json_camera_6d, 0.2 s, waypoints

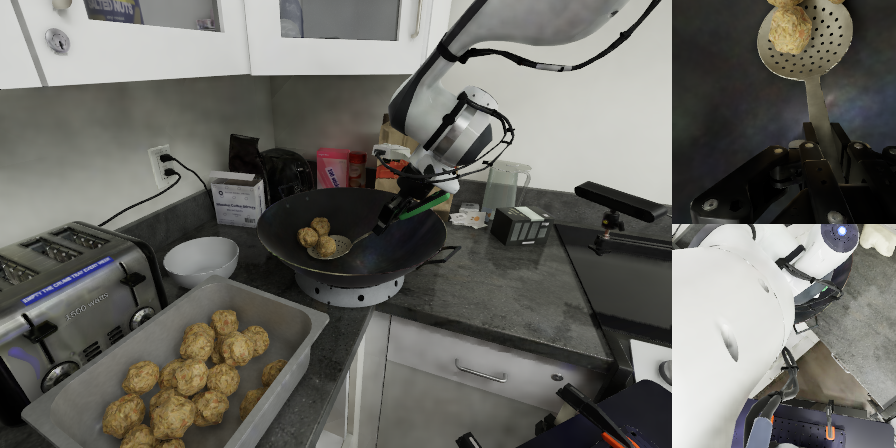R 104 11 770, -51 73 46, 49 -19 85, 17. Camera 492, 1 -89 -46
{"arm": {"position": [0.104, 0.011, 0.770], "rotation": [-0.708, -0.656, 0.261, 0.492, -0.194, 0.849], "gripper": 0.017}}

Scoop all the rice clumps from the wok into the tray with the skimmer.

{"arm": {"position": [0.099, 0.000, 0.774], "rotation": [-0.700, -0.670, 0.247, 0.489, -0.199, 0.849], "gripper": 0.000}}
